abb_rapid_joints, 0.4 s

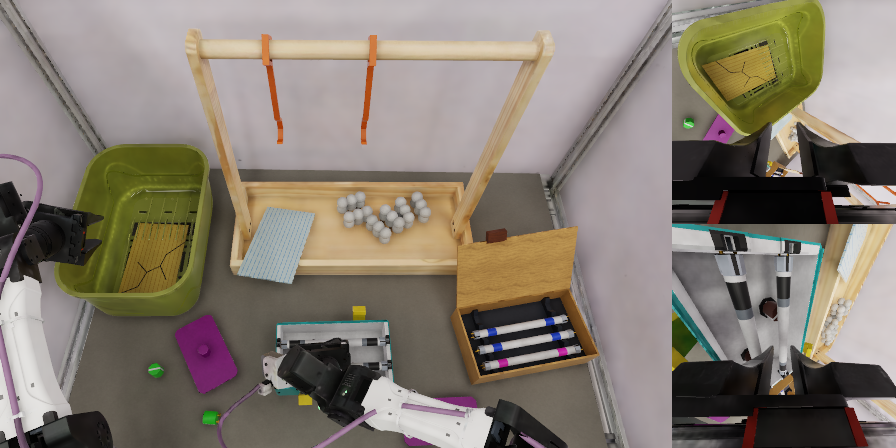R joints 63 99 66 -26 28 -41, 268 -4 104, 61 19 -77, 78 3 62, 28. L joints 24 98 112 -62 10 -61, 418 426 312, 66 11 -74, 75 -19 64, 40. Camera 4 -2 1050, 50 0 -86, 1 -100 1
T_ROB_R: MoveAbsJ [63.1,99.2,66.5,-26.0,28.4,-41.0], vmax, fine, tool0;
T_ROB_R: g_MoveTo 27.6;
T_ROB_L: MoveAbsJ [24.2,98.1,112.0,-62.0,10.4,-61.3], vmax, fine, tool0;
T_ROB_L: g_MoveTo 39.8;

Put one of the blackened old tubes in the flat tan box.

T_ROB_R: MoveAbsJ [61.4,102.5,66.4,-21.2,27.8,-42.9], vmax, fine, tool0;
T_ROB_R: g_MoveTo 27.7;
T_ROB_L: g_MoveTo 39.7;
